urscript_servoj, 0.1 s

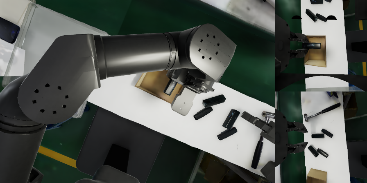R joints -40 -73 34 -92 25 -71 83, 407 -392 128, 18 -2 -98, 8 100 0, 49. L joints 80 179 66 -61 6 -35 -72, 437 -62 114, 1 1 -100, 9 100 1, 31. Camera 358 64 718, -5 -1 -100, 39 -92 -1
servoj([-0.6947, -1.2695, 0.5901, -1.6061, 0.4393, -1.2427, 1.4465]) # right
rq_move(140) # right
servoj([1.3883, 3.1280, 1.1467, -1.0731, 0.1031, -0.6178, -1.2534]) # left
rq_move(181) # left

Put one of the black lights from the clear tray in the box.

servoj([-0.6292, -1.2883, 0.5942, -1.6011, 0.4710, -1.2517, 1.3899]) # right
rq_move(141) # right
servoj([1.4824, 3.1300, 1.2094, -1.0641, 0.0135, -0.6004, -1.2677]) # left
rq_move(255) # left
